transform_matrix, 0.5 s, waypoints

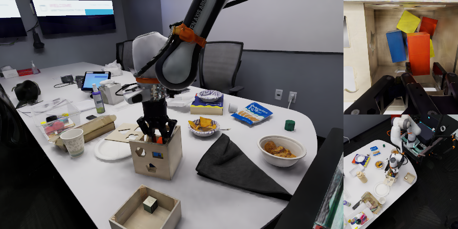R 529 216 119, 0 -1 -100, -90 -44 0, 35. Camera 68 550 483, 68 -60 -42, -68 -73 -8
matrix: 0.442 -0.897 0.005 0.529 -0.897 -0.442 -0.014 0.216 0.015 0.002 -1.000 0.119; gripper: 0.035

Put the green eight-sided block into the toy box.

matrix: 0.421 -0.907 -0.006 0.518 -0.907 -0.421 -0.019 0.201 0.015 0.013 -1.000 0.176; gripper: 0.036
